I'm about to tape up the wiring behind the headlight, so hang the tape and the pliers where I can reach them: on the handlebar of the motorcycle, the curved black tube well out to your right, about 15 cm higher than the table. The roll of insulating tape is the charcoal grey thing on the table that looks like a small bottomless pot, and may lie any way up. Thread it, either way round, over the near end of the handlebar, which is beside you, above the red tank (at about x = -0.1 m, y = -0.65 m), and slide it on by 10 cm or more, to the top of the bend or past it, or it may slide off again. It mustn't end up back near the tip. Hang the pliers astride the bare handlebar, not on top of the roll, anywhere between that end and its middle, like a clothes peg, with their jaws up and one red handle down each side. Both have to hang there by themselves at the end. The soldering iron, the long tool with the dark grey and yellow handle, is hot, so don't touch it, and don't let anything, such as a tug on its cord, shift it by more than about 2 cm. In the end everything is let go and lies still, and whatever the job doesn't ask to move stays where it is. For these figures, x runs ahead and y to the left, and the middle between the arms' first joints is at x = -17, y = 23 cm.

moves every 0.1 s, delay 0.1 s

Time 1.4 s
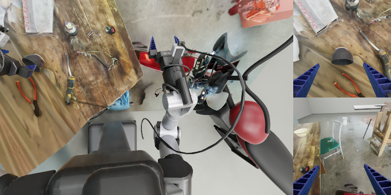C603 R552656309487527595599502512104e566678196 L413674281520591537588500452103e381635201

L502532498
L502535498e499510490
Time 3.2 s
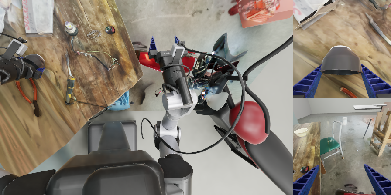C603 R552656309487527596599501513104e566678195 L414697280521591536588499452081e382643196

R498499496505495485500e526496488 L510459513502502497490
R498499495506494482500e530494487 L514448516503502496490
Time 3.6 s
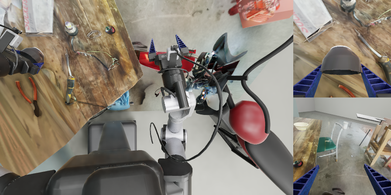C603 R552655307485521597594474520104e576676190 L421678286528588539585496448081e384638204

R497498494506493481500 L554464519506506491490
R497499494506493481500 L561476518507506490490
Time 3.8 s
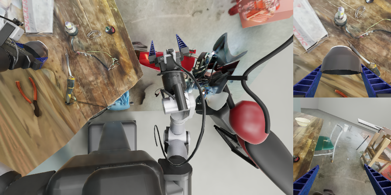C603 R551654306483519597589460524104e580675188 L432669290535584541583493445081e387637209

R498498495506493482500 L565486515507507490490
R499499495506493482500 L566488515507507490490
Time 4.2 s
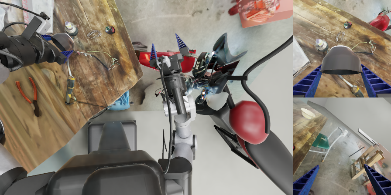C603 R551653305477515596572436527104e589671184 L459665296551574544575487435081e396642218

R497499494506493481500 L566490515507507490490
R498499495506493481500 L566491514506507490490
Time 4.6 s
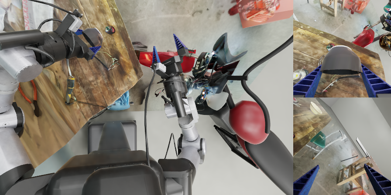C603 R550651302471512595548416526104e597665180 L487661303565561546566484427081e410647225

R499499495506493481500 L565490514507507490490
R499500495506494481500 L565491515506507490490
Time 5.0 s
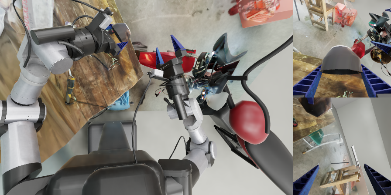C603 R549650300465512593521404520104e605658179 L515656309578545544556483419081e426649231

R499499495506493482500 L559492514505505491490
R500500495506493481500 L553493513504505491490
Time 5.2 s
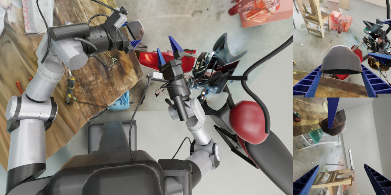C603 R548650299462512592507402516104e608653178 L528655311582538542551483416081e435648233

R499500495506493481500 L539495510503504493490
R499500495506494481500 L526497508501501496490
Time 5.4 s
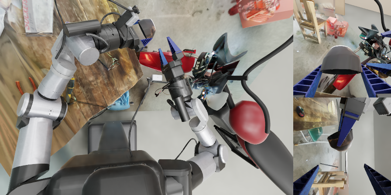C603 R548649299459513590495401512104e610649178 L536654313585534540547483413081e441647233

R499500495506494481500 L511497506
R499500495506493482500 L503498502
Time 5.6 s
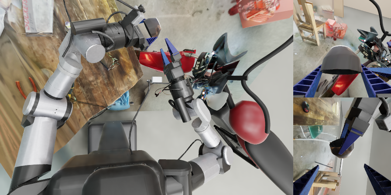C603 R548649298457514589481402507104e613645178 L540653314586532540546483413081e445646234

R499500496505494486500 L499499502e493495503
R500501497503496489500 L499499502e491494503
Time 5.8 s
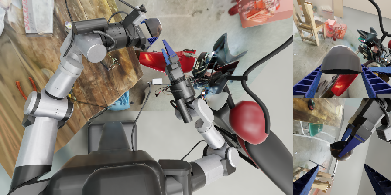C603 R547648297455516588469405501104e615640178 L541653314586531540546482413081e445645234

R500501498501498494500e505486502 L499501501
Re503492501
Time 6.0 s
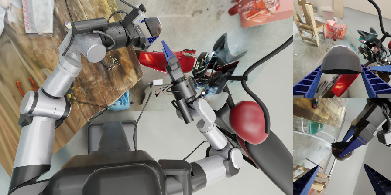C603 R548649296454517587462407498104e616637178 L540653314586531540547483413081e444644235

hold
hold
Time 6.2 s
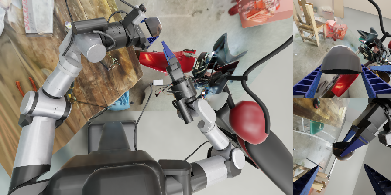C603 R548649296454518587462408499104e616636178 L541653314586531540546482413081e443644235

hold
hold
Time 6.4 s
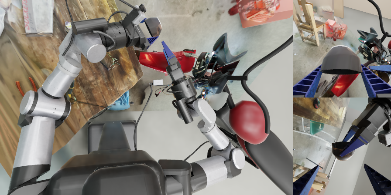C603 R548649296454518587462408499104e616636178 L540653314586531540547482413081e443644235

hold
hold
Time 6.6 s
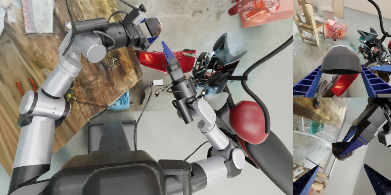C603 R548649296454518587462408498104e616636178 L540653314586531540547482413081e443644235

R494500508
R489501517
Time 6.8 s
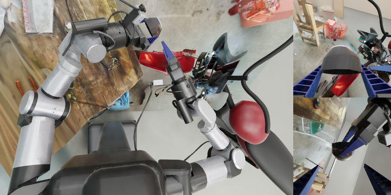C603 R546649297453518587462408498104e616636180 L540653314586531540547482413081e443644235

R487503525
R485504529
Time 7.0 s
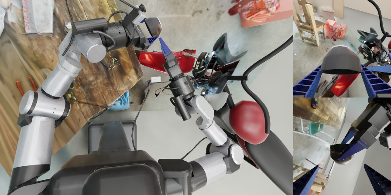C603 R544649302453517587462408498104e614638185 L540653314586531540547482413081e443644235

R484505530
R485506530e489501532
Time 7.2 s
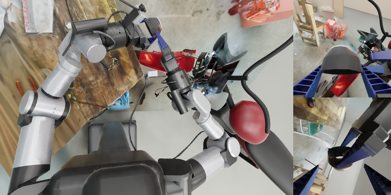C603 R540650308453517587462408498104e612640192 L540653314586531540547482413081e443644235

R489506525e491498527
R491505520
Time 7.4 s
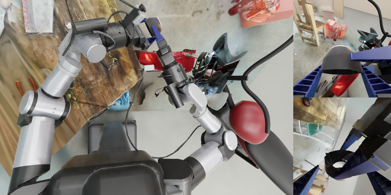C603 R537651313453517587462408498104e610640197 L540653314586531540547482413081e443644235

R495503510500500501460
R499501503500500501460
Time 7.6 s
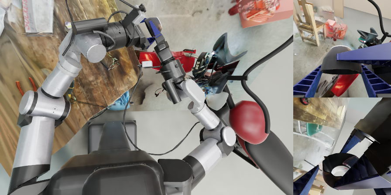C603 R536651316453517587463407498090e609641200 L540653314586531540547482413081e443644235

R502501501499500500472
R501501501499500500481
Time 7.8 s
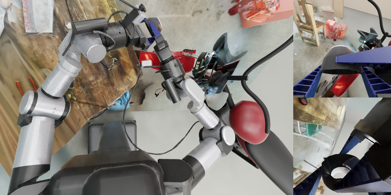C603 R536651316453517586463407498081e608640200 L541653314586531540547482413081e443644235

R501501501500501500481
R501501501500501500481
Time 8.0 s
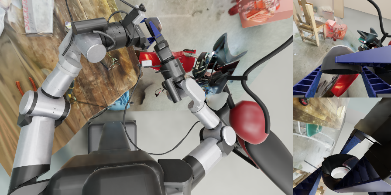C603 R536651316453517586463407498081e608640200 L540653315586531540547482413081e443644235

R502501500
hold
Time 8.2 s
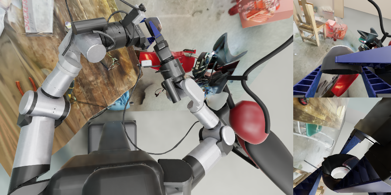C603 R536651316453517587463407498081e608641200 L540653315586531540547482413081e443644235

hold
hold
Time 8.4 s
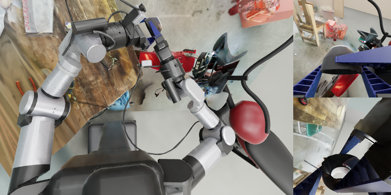C603 R536651316453517587463407498081e608641200 L540653315586531540547482413081e443644235

L500501500500500500523
L500501500500500500523
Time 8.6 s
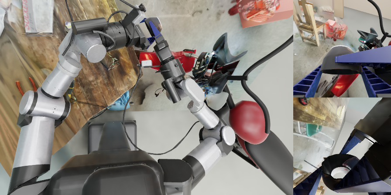C603 R536652316453517587463407499081e608641200 L540653315586531540547483413085e443644235

L500501500500500500517
R498499500
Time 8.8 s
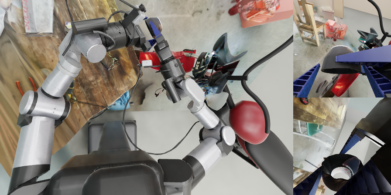C603 R536652316454518587462407499081e608641200 L540653314586531540546483413101e443644235

R499499500
hold
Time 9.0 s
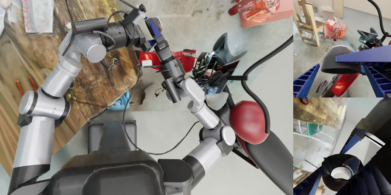C603 R536652316454518587463407499081e608640200 L540653314586531540546483413102e442644235

hold
R509503504 L489496495
R520506509 L478492491
R540508509499504501490 L465490486
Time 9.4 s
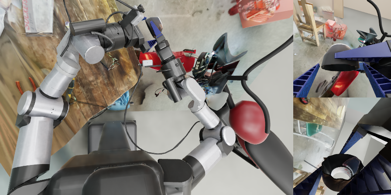C603 R539653317453517586463407498081e609640199 L536652313586531540547482413102e438646234

R552506505498507502490 L458489481499500501500
R560500494497512504490 L449497476492497505482
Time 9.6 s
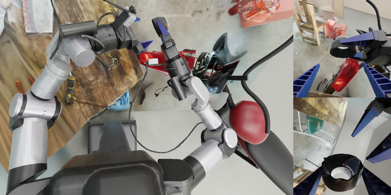C603 R550654319457518588464407501081e611639196 L527650309586532540547482414102e430647232

R563493485497516505490 L446505473486494508482
R562490479497517506490 L442511471483493510470
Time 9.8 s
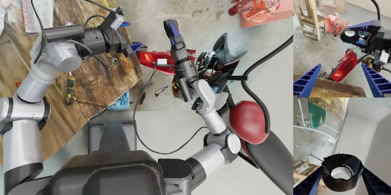C603 R560653317464518591467406506081e613638191 L519650304583539540550476417090e424647231

R561489479497517506490 L441515471481493511479
R561490478497517506490 L441516471481491511475
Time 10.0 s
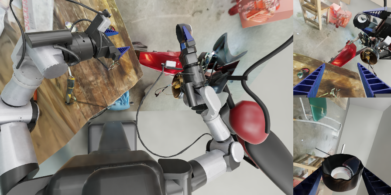C603 R573651313475519595473405512081e616636184 L507653298578550538557469424071e415645229

R561490476497517505490 L441515471482490511484
R560492473498517505490 L440515470482490512484
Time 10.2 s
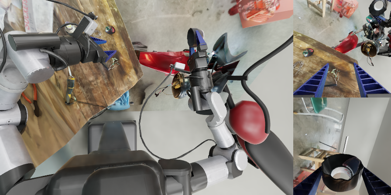C603 R590649307490521597480404519081e618633175 L492658290569564534566462436052e406642226

R558492471499517506490 L440515472483489512491
R558495467499517506490e500490466 L440516472484488512494e475489486
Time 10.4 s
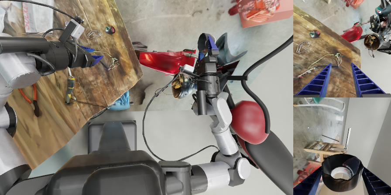C603 R599648303498521598485403521081e618631170 L482660285563572531573460444046e402640224

R556495465499517505490e498491466 L440516471484488513500e475486484
R555496462499517505490 L440515471484487513500
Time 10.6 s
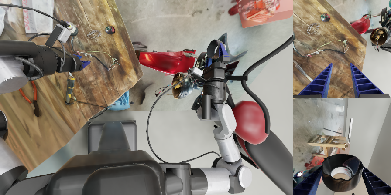C603 R614646294512523597494403524081e618629161 L466665277551582525582461459042e395636219

R553496460500516506490 L440516471485486514500
R551498458501516505490 L440517470487485514500
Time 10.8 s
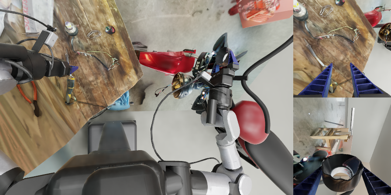C603 R626646286522524595501403524081e616629154 L454668271540590520590466472042e390633216

R550499456502516504490 L440516471488485515500e474471475
R548500454502515505490 L439516470488485515500e475466475
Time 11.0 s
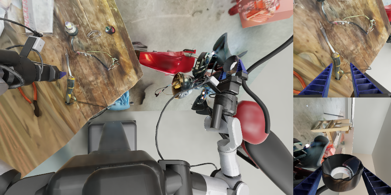C603 R634645280530523592505403523081e614630149 L445671267531593517594471482042e386630212

R547501453502515505490 L439516471488484516500
R545502451502515504490 L445515472489486515500
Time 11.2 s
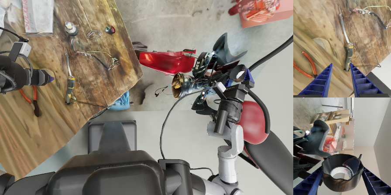C603 R644646270539523589511403520081e611631142 L432674261519597511598481495042e382623207

R543504449502515504490 L450514474491487513500e488476481
R541505448503515504490 L462510480493490510500e491476484
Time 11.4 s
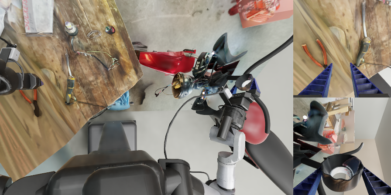C603 R653646260548523584516403517081e607633136 L421677255509599505599491506042e379620203

R540507447503515504490e476513476 L473507486495493507500
R537509445503514503490 L488503494498497503500
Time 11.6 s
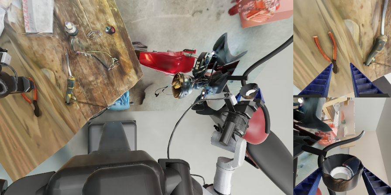C603 R664648246558523578522403512081e602635129 L413679250501600500599499514042e377615200

R535510444504513502490 L495501498
R533512442504513502490 Le500488499
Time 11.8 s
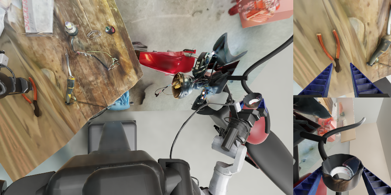C603 R671650235565522573525403507081e596638125 L412679250500600500599500514042e377614199

R531513441504513502490 Le500486498
R529513440504513502490 L498499501
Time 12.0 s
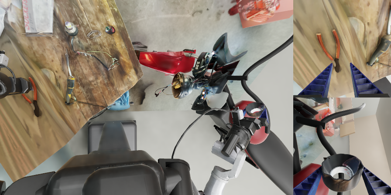C603 R678653223571521567527404502081e590641121 L412679250500600500599500515042e377612199

R528514440504513502490
R528515440504512502490
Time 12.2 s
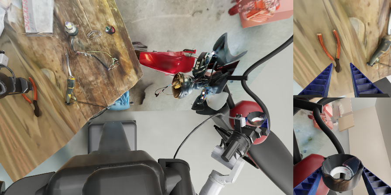C603 R683656211577520561528404496081e585643118 L412679250500600500599500514042e377612199

R528515440505512502490
R530516440504513501490 Le500489499
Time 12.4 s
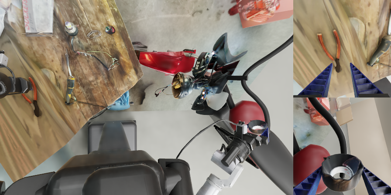C603 R689659198581519555529405491081e581644117 L412679250500600500599500515042e377611199

R531516442504513501490 Le500489499
R538518451505511502490
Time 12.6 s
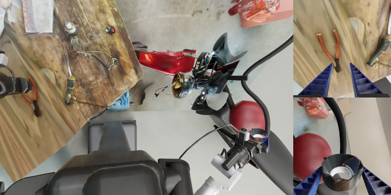C603 R694661189585519549528405487081e580646117 L412679250500600500599500515042e377610199

R546521457504510502490
R548521480502506501490
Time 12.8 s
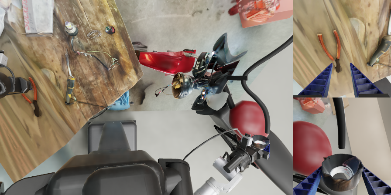C603 R705666177589518542528406481081e582648120 L412679250500600500599500515042e377609199

R547520499
R536514508
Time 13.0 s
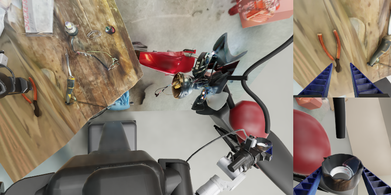C603 R715670177589518541528406480081e588648124 L412679250500600500599500515042e377609199

R525512504
R512507502
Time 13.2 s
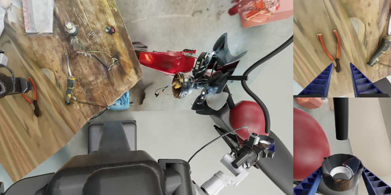C603 R720672178590518540528406480081e593649128 L412679250500600500599500515042e377609199

R503503501 Le500494499
Le500494499
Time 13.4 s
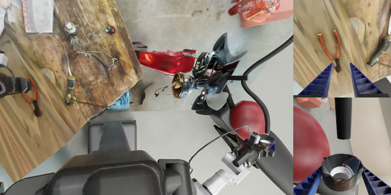C603 R721673178590518540528406480081e594649130 L412679250500600500599500515042e377608199

hold
hold
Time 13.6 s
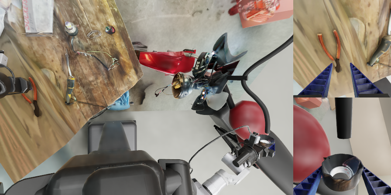C603 R721673178590518540528406480081e594649130 L412679250500600500599500515042e377608199

hold
R498496508 L500513499
R496492514 L500525499
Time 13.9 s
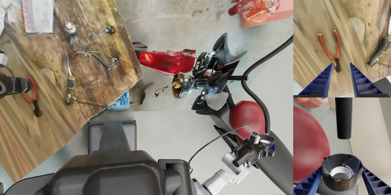C603 R721673179590519540528406480081e594649130 L412680250500600500599500515042e377608199

R494489519 L500538497
R494489518 L501544497
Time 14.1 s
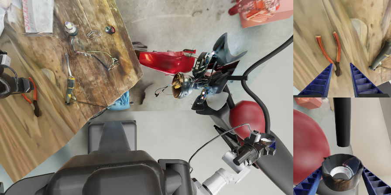C603 R720671183590519540529406480081e594649130 L411688251500600501599500515042e377611199

R493490519 L501539496
R493491519 L501530497
